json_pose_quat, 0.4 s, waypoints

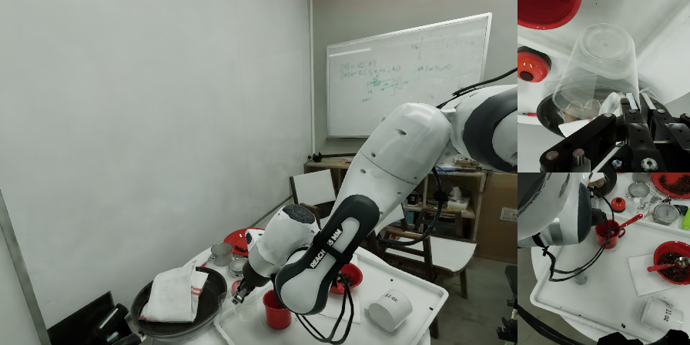R 800 123 143, 56 6 -83, -19 98 -6, 5. Camera 396 561 647, 55 -80 -24, -83 -55 -6
{"arm": {"position": [0.800, 0.123, 0.143], "rotation": [0.293, -0.101, 0.951, 0.001], "gripper": 0.005}}

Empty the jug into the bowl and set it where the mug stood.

{"arm": {"position": [0.809, 0.104, 0.104], "rotation": [0.344, -0.180, 0.921, 0.015], "gripper": 0.000}}
